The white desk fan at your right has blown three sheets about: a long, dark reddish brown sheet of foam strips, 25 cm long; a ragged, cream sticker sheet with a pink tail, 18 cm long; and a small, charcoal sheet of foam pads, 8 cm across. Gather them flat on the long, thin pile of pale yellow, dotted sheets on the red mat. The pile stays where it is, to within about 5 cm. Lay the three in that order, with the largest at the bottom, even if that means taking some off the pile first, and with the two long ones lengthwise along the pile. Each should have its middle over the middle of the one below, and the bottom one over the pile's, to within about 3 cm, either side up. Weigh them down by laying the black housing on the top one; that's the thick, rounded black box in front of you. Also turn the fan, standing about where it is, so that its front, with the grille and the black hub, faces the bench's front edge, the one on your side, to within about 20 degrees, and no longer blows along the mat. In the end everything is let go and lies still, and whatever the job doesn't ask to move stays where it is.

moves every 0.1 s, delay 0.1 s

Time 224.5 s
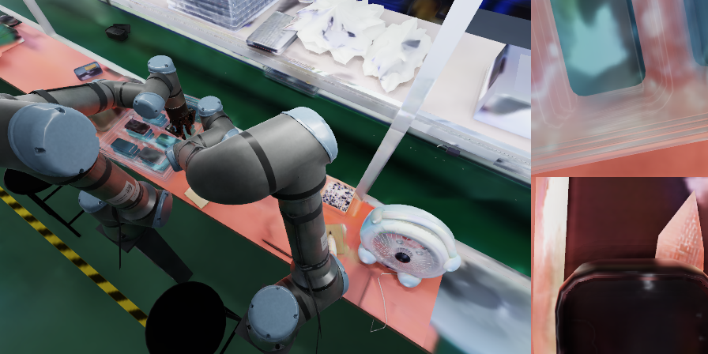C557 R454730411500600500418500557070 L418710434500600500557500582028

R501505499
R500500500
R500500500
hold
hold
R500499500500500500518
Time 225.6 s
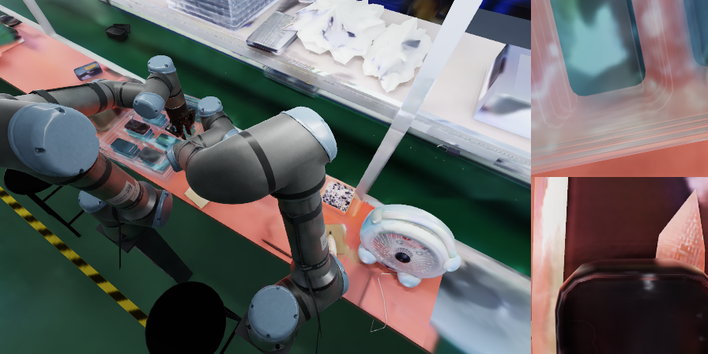C557 R454730411500600500418500557087 L418710434500600500557500582028

R500473500
R500463500
R500468500
R500476500
R500485500
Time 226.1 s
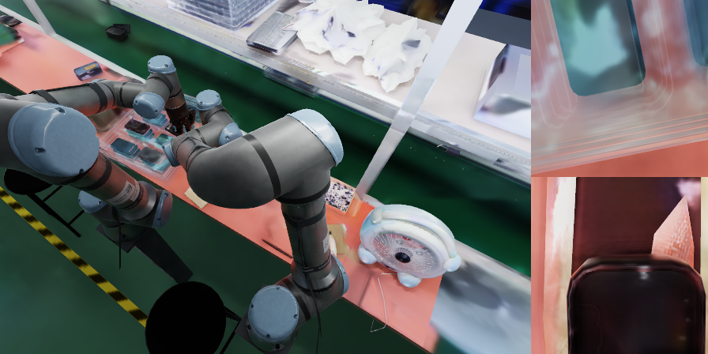C557 R454723411500600500418501557087 L418710434500600500557500582028

R500492500
R500496500
hold
hold
R500503500
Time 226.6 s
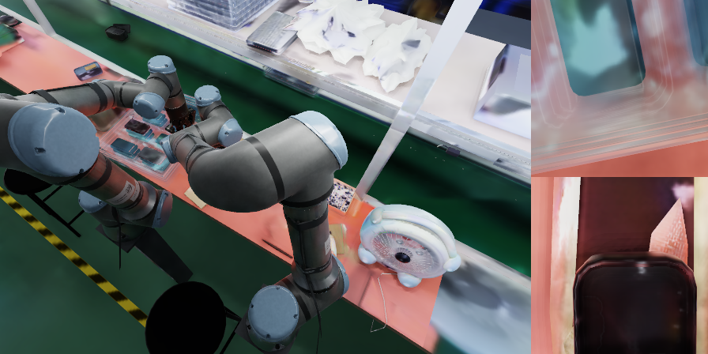C557 R455720411500600500418500557087 L418710434500600500557500582028

R500503500
R500503500
R500503500
R501503499
R501503499
hold
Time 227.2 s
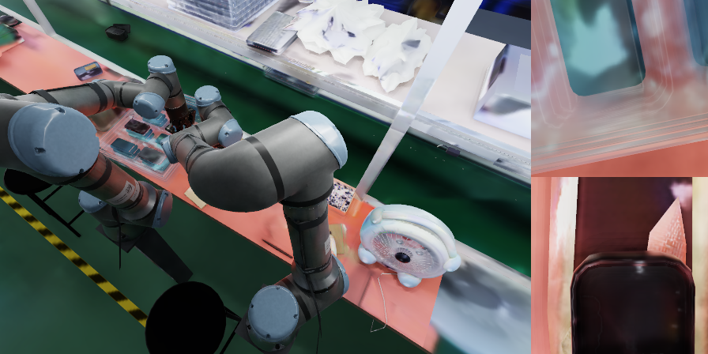C557 R454720412500600500418500557087 L418710434500600500557500582028

hold
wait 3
R513496497500503500500
R548488488500511500500
R595479470500523500500
R642471445500536500500
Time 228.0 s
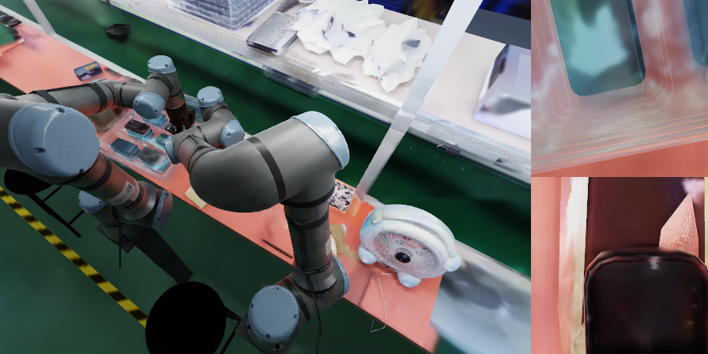C557 R459720410500600500420501560087 L418710434500600500557500582028

R624476449500532500500
R593482458500524500500
R605485439501530500500
R621488414501537500500
R603490424501532500500
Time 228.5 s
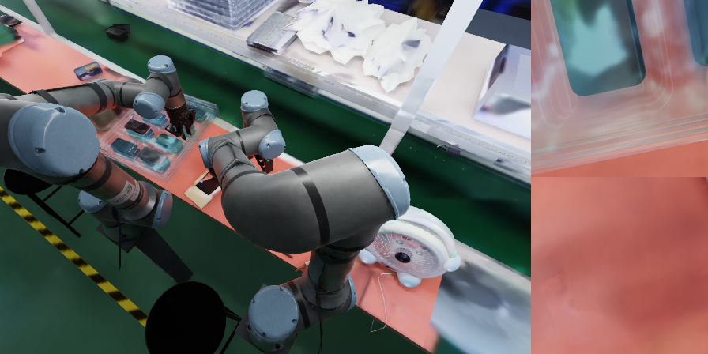C557 R493714396500600499442501581087 L418710434500600500557500582028

R608494406500536500500
R576498429500526500500
R571501424500527500500
R555503435500522500500
R539502452500516500500
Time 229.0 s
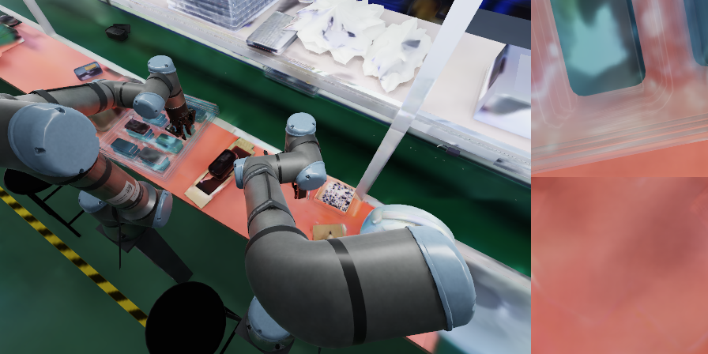C557 R520712375500600500469500595087 L418710434500600500557500582028

R524502468500511500500
R513501482500506500500
R506500491500503500500
R502500496
hold
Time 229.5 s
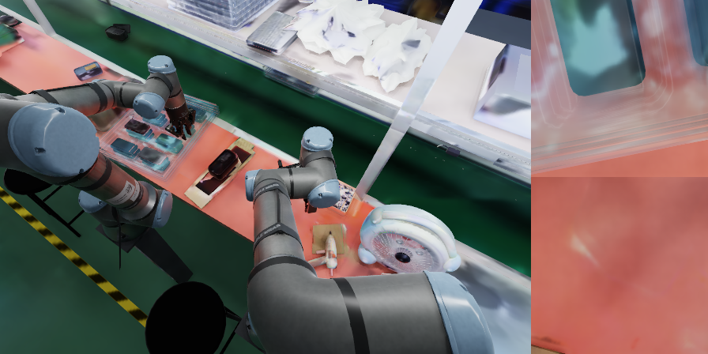C557 R530713363500600499482501598087 L418710434500600500557500582028

hold
hold
hold
hold
hold
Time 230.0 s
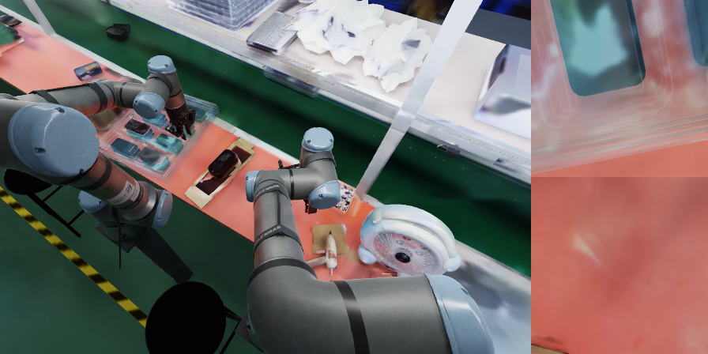C557 R530712362500600500483500598087 L418710434500600500557500582028

hold
hold
hold
hold
hold
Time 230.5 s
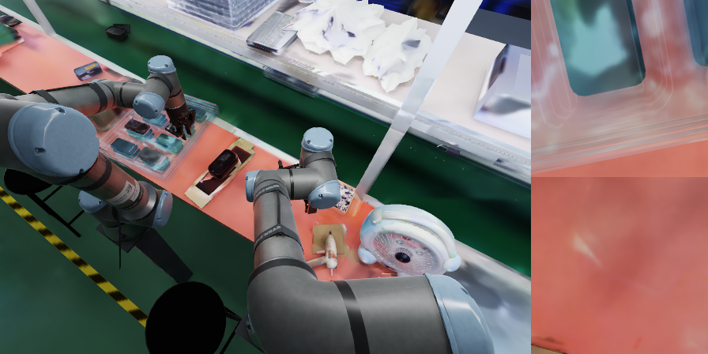C557 R530712362500600500482500598087 L418710434500600500557500582028

hold
hold
hold
hold
hold
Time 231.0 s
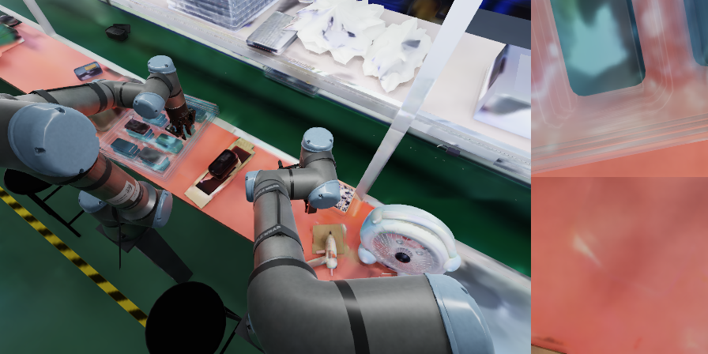C557 R530713362500600500482501598087 L418710434500600500557500582028

done
